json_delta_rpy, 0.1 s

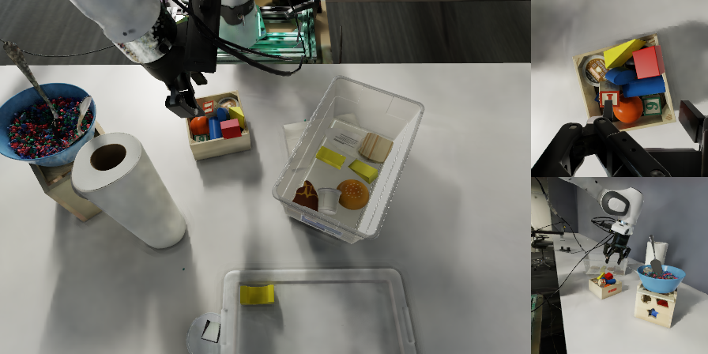R 470 -28 166, -18 23 -96, 98 0 -19, 65. Camera 918 110 670, -48 -2 -88, -1 100 -1

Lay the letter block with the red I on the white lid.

{"arm": {"position": {"x": -4.5, "y": -1.5, "z": -3.0}}}
